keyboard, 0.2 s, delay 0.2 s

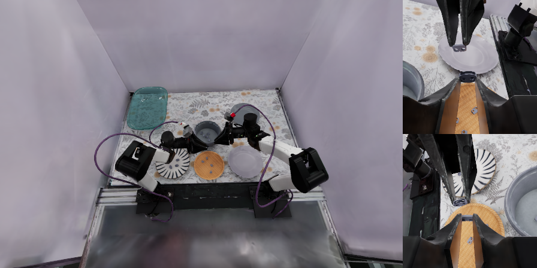R 58 757 414, -98 18 2, 10 42 90, 15. L 3 784 392, 100 -4 2, 1 -24 -97, 21. Camera 941, -2 86 51, 100 2 0

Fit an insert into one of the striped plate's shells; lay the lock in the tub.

R> a5 f3 w1 x15 L> d3 r2 x21
